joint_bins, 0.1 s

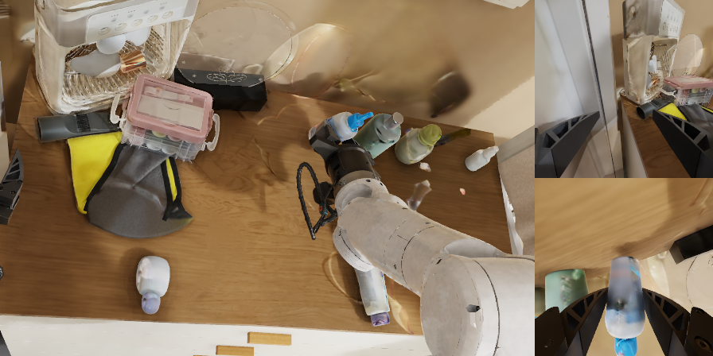R joints 40 -98 -96 -104 34 29 -20, 610 -210 69, 88 -1 -47, 18 93 31, 44. L joints 93 -82 -125 -127 6 48 -53, 463 330 99, 93 -21 -29, -23 -97 -3, 90. Camera 131 207 873, 39 -31 -87, 1 -94 34

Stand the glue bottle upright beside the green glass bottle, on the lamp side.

125 122 120 131 118 127 128 0 128 128 128 128 128 128 128 255
